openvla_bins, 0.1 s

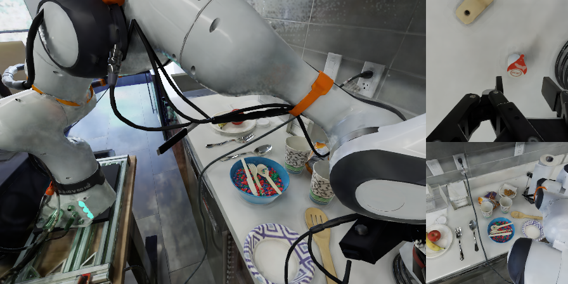R 323 275 308, 20 90 39, 79 -39 48, 50. Camera 506, -3 -83 -56

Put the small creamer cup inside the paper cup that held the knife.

128 128 128 128 128 128 146
